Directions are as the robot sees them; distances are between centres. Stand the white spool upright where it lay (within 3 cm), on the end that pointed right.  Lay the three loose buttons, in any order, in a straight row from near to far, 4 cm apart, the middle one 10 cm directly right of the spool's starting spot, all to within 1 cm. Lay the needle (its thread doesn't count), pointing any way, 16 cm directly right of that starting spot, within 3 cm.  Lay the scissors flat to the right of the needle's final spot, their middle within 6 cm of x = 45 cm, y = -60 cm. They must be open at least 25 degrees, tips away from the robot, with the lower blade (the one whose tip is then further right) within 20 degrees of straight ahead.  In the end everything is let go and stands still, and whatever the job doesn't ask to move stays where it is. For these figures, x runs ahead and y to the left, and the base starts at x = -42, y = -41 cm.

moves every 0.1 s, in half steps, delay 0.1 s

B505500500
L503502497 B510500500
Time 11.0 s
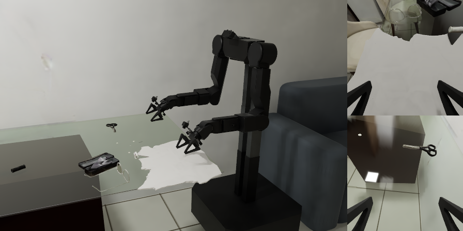C520 R459681743419554477463482591099e565655794 L509679616426554460461515591099e620655656

L503502497 B515499500
L503500497 B519499500
L503500497 B520499500
L503500497 B520498500
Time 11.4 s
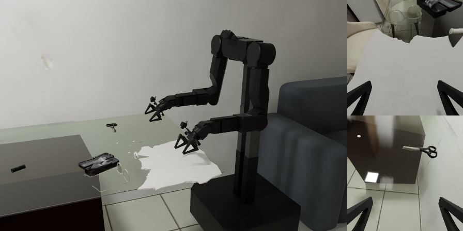C520 R456681742419554477463482591099e562655793 L507679615426554460461515591099e617655655

B520498500
B520498500
B521498500
B521498500
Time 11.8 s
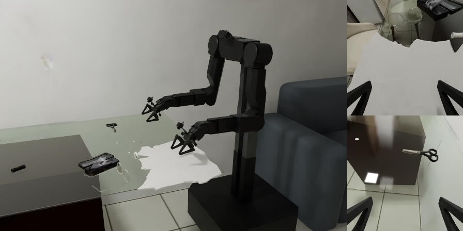C520 R452681741419554477463482591099e558655791 L502679613426554460461515591099e613655653

B521498500
B521497500
B520497500
B520497500
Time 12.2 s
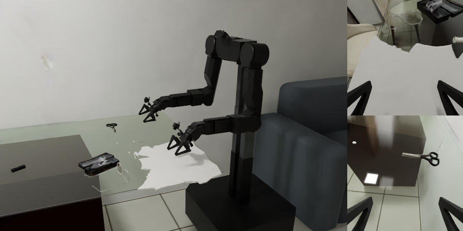C520 R447681739419554477463482591099e553655790 L497679611426554460461515591099e608655651

B520498500
B520498500
B520498500
B521498500
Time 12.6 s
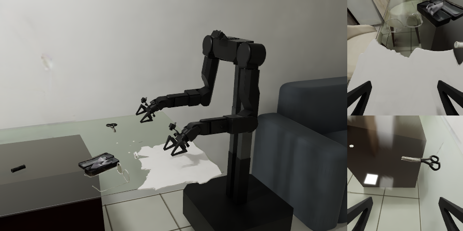C520 R442681737419554477463482591099e548655788 L492679610426554460461515591099e603655650

B521498500
B521498500
B521498500
B520498500
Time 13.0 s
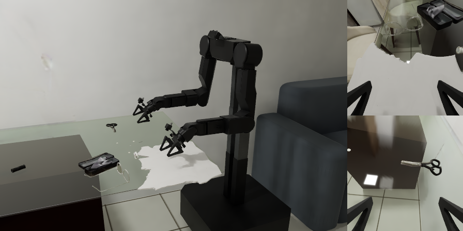C520 R437681736419554477463482591099e544655786 L488679608426554460461515591099e598655648

B520497500
B520497500
B520497500
B520498500
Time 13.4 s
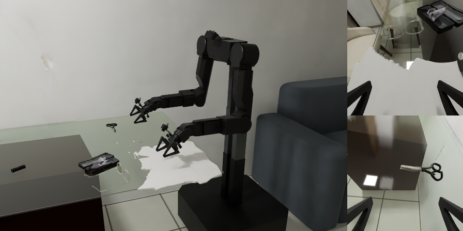C520 R433681734419554477463482591099e539655785 L483679607426554460461515591099e594655647

B521498500
B521498500
B521498500
B521498500
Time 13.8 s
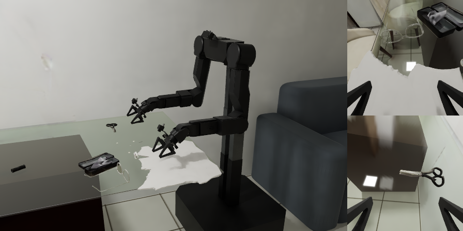C520 R428681733419554477463482591099e534655783 L478679605426554460461515591099e589655645

B520498500
B520498500
B520497500
B520497500
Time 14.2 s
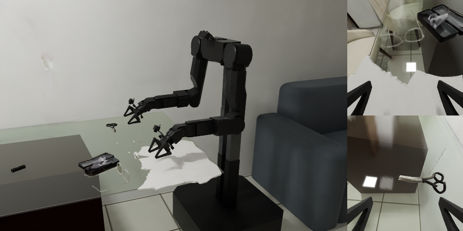C520 R423681731419554477463482591099e529655782 L473679603426554460461515591099e584655644

B520497500
B521498500
B521498500
B521498500
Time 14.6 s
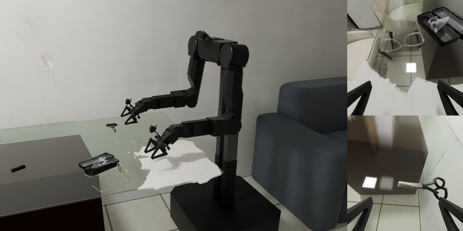C520 R418681729419554477463482591099e524655780 L468679602426554460461515591099e579655642

B521498500
B520498500
B520498500
B520498500
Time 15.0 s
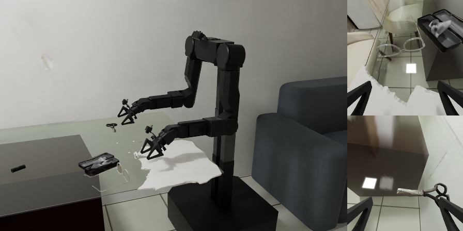C520 R414681728419554477463482591099e520655778 L464679600426554460461515591099e574655640

B520498500
B520497500
B521497500
B521497500
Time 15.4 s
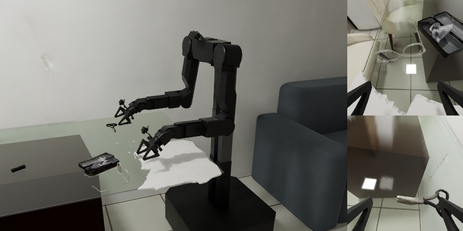C520 R408681726419554477463482591099e514655777 L459679599426554460461515591099e569655639

B521498500
B521498500
B520498500
B520498500
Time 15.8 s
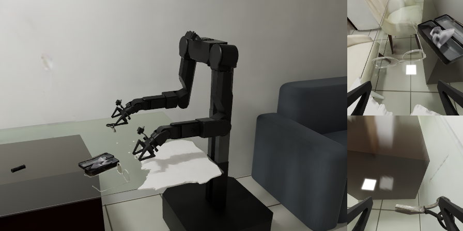C520 R404681725419554477463482591099e510655775 L454679597426554460461515591099e565655637

B520498500
B520498500
B520498500
B521497500
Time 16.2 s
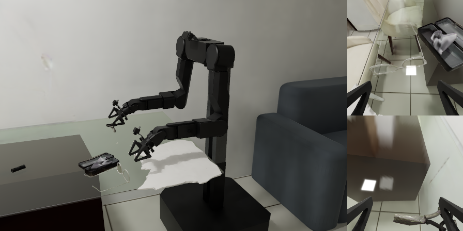C520 R400681723419554477463482591099e506655774 L450679596426554460461515591099e560655636

B521497500
B521497500
B521498500
B520498500
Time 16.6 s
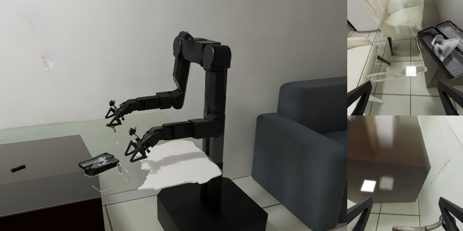C520 R395681722419554477463482591099e501655772 L445679594426554460461515591099e556655634

B515498500
B510499500
B506499500
hold
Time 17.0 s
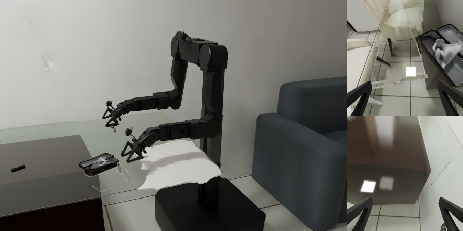C520 R391681720419554477463482591099e497655771 L441679593426554460461515591099e552655633

hold
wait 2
R500500504503496497500
R501502507506492496500
R499502519512484492493
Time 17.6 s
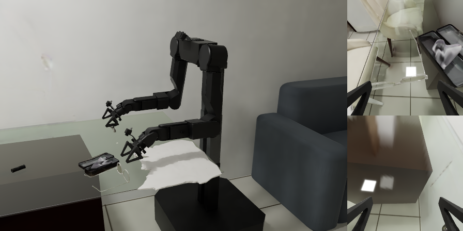C520 R391682720420555476461482590099e496655772 L441679593426554460461515591099e551655633

R499504528518476488493
R496498535522472488489
R493494534522472488494
R491492531522472490491
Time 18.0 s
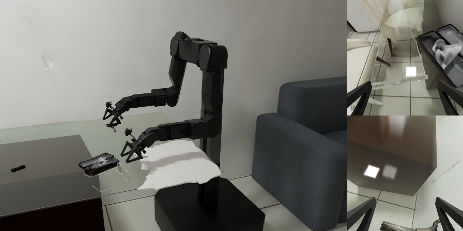C520 R393684724431566470444477579087e492651781 L441679593426554460461515591099e551655633

R491496531522472488494
R494502534523472486490
R494504536523472486494
R495506537522472483491
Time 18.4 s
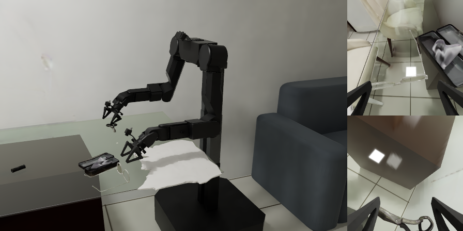C520 R393683729445577467426473561075e483644790 L441679593426554460461515591099e551655633

R495508539522472483494
R490506539523474486490
R494508541524474484494
R495508537524474484491
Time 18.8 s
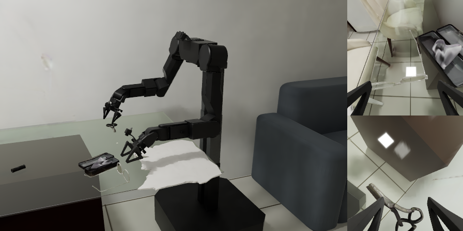C520 R394685734461587469412475540063e474636796 L441679593426554460461515591099e551655633

R494508541524474484494
R494506541522474483490
R493506543524476484494
R493506543524476484491
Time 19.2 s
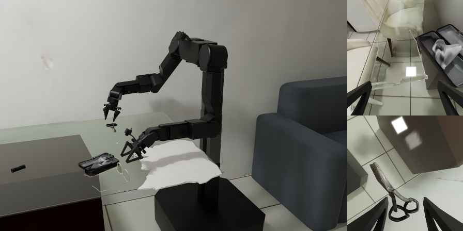C520 R395686739477595477403481516051e464629797 L441679593426554460461515591099e551655633

R495506539522474483494
R496508542522476483490
R494506545524476484494
R494510545523478486492
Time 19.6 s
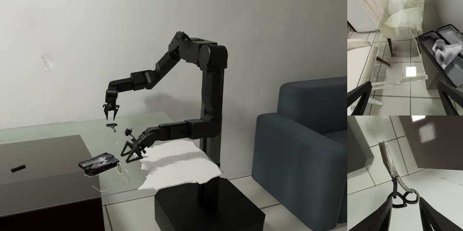C520 R397687746494599490401493490037e455622795 L441679593426554460461515591099e551655633

R493512538520482489495
R493510527514492493500
R496512516508498497500e479476498
R497514507e483478499
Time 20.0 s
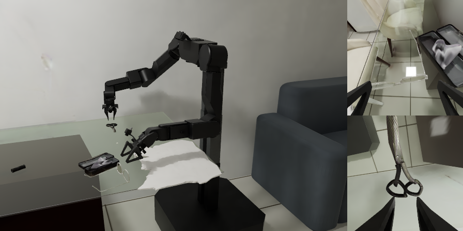C520 R396689749499600498402499481032e450618793 L441679593426554460461515591099e551655633

R498514516
R493512521505500498500
R494508519
R493506512
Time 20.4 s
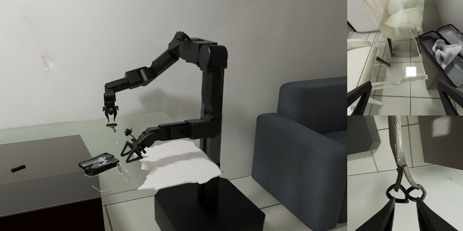C520 R396692750501600499402500480032e448616792 L441679593426554460461515591099e551655633

R496508505
R496508505
R496502505e493488501
R495500502e493488501
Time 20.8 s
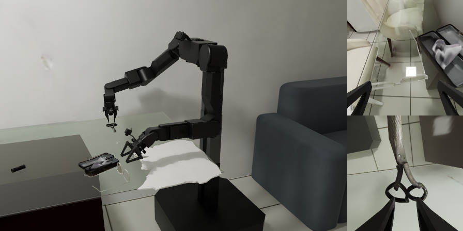C520 R396694751501600500402501480032e447616792 L441679593426554460461515591099e551655633

R496498505
R492496510
R494496510
R494496510
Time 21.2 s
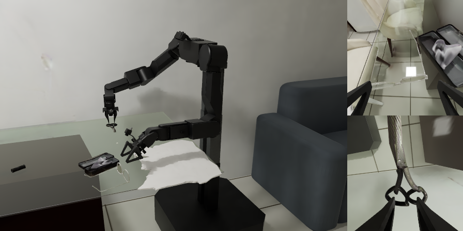C520 R397694749501600499402501479032e447615791 L441679593426554460461515591099e551655633

R497498507
R498500506
hold
hold
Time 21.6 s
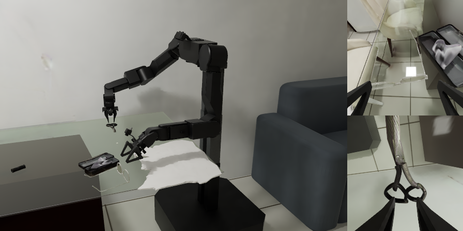C520 R396694751501600500402501480032e446614792 L441679593426554460461515591099e551655633

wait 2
R497504503500502500500
R493508506500504500500
R494506504
R498506499
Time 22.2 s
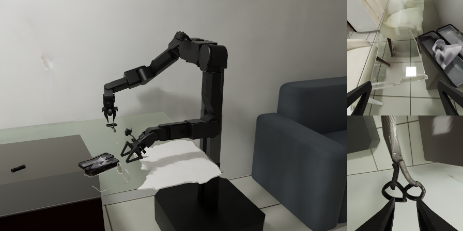C520 R395694752501600500402501481032e446614791 L441679593426554460461515591099e551655633

R500508494
R503510493
R504510491
R504508491
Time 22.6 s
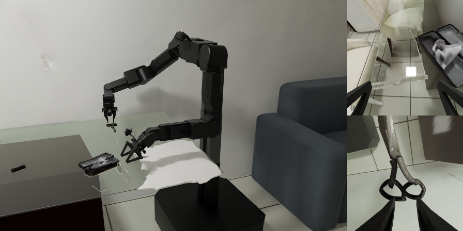C520 R394695753501600500402501482032e446614791 L441679593426554460461515591099e551655633

R504506491e494496498
R503504488
R505502489
R501500492
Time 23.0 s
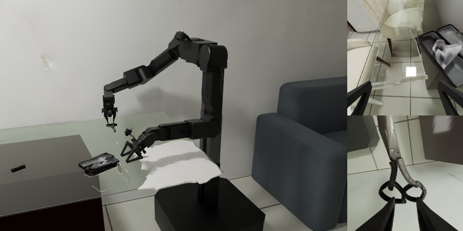C520 R394696753500600501402501481032e445613791 L441679593426554460461515591099e551655633

R503500493
R503500493
R503500493
R502502494
R502502494
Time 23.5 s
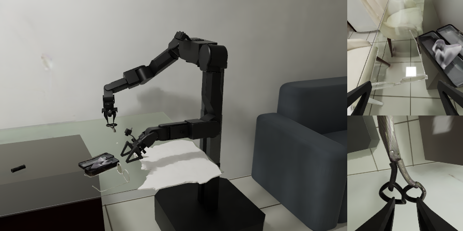C520 R395696752501600500402501482032e445613791 L441679593426554460461515591099e551655633

hold
R502502494
R504504491
R505510489
R505516489
R506516492
R506518496
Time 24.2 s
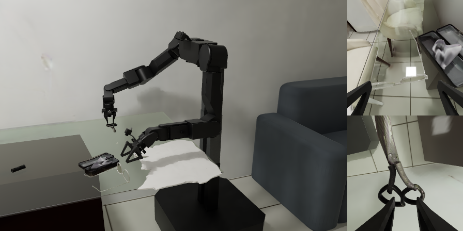C520 R394697751501600499402500482032e445613790 L441679593426554460461515591099e551655633

R503516497
R505516498
R504510495502498501468
R502508494502498501468
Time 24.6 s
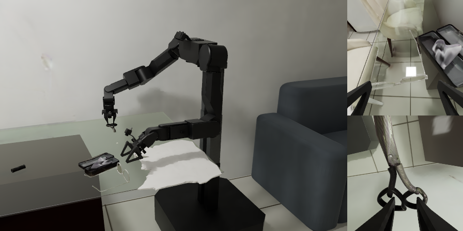C520 R395698751501600499402501482025e445614790 L441679593426554460461515591099e551655633

R504508495500496500482
R506508496501496498488
R506506496503498499488
R505506498503498499488
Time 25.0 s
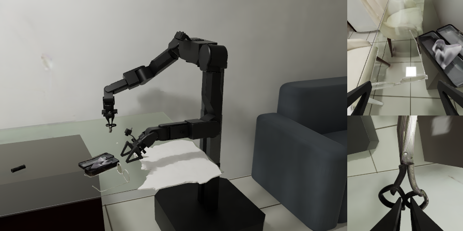C520 R394698751500600499402500482013e445614789 L441679593426554460461515591099e551655633

R506500496
R502494494
R502478494
R502462494
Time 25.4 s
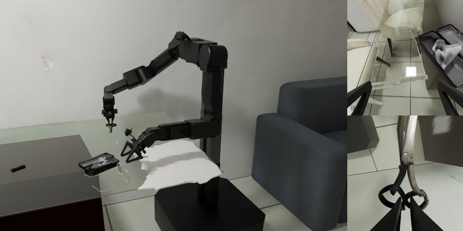C520 R395698752501600501402501481013e445614789 L441679593426554460461515591099e551655633

R496460494
R494466504
R496480516
R496488516e499486517
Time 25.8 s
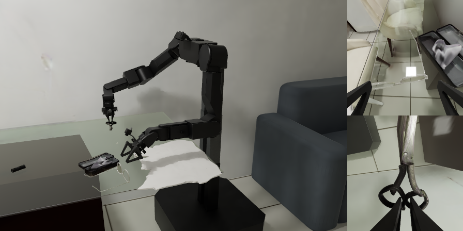C520 R395693748501600500402501480013e445613790 L441679593426554460461515591099e551655633

R498494514e499486513
R497494518
R489488515
R491488511
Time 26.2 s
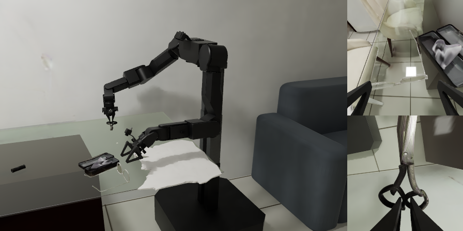C520 R396693749502600500402502480013e445613791 L441679593426554460461515591099e551655633

R492490510
R494492504
R496496498
hold
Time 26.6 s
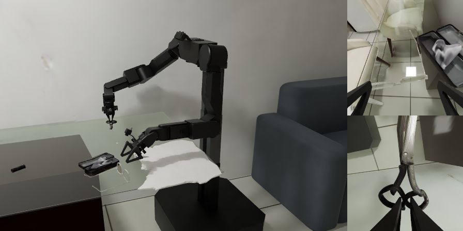C520 R395692751501600501402501480013e445612792 L441679593426554460461515591099e551655633

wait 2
R502500494500506500490
R507500488500512500490
R519504471500522500490
R536514454499530497490
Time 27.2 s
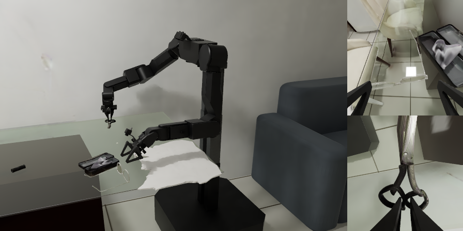C520 R394690749499600500401499488013e446613792 L441679593426554460461515591099e551655633

R547522444497532497490
R550520427495532496490
R548514425494532498490
R546514426494532498490
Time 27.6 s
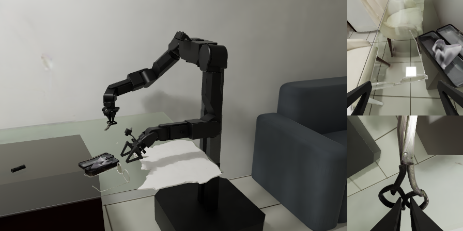C520 R398691742499600501401499516012e451620792 L441679593426554460461515591099e551655633

R549514429494532498490
R547514429494532498490e520536478
R550512427495532496490e516530476
R548512436502530496490
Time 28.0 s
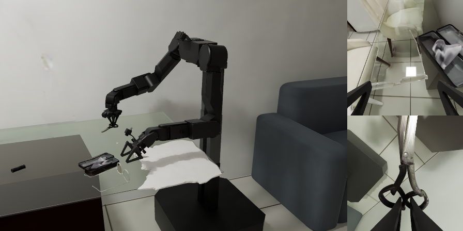C520 R403691732498600500410499543012e456628789 L441679593426554460461515591099e551655633

R554516427497532497490
R557518424495532496490
R549512434494530498490e515530465
R539508443496528498490e503516471
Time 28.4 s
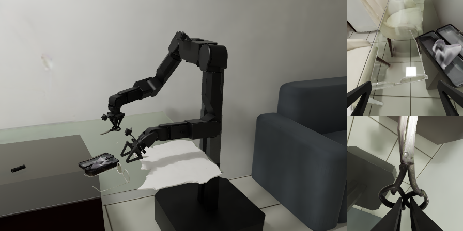C520 R410692721499600500425500566012e459634783 L441679593426554460461515591099e551655633

R535510456501516498490
R525512461499512497490
R525514461498510499490
R526518468499510497490e494502482
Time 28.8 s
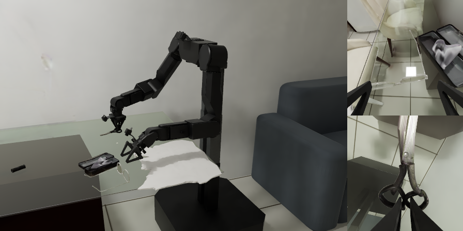C520 R413693715499600499435500576012e460636780 L441679593426554460461515591099e551655633

R522522479e486494492
R515522489
R496514505
R498516506
